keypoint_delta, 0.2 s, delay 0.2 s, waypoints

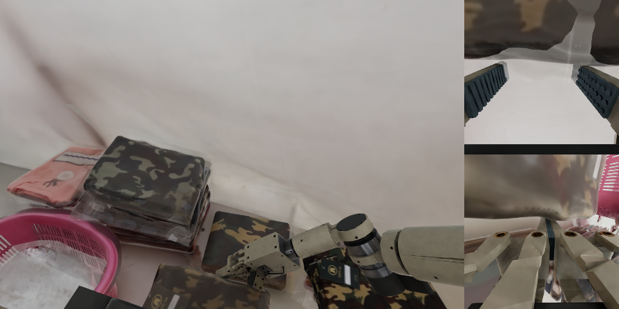R -23 532 245, -74 67 5, -66 -75 4, 0. L -91 554 34, 5 98 20, 96 0 -26, 70. Base. Camera 627, 0 60 80, 100 0 0

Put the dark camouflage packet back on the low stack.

R557502549496496512497495514 L538508541508488534519487540 B500500500
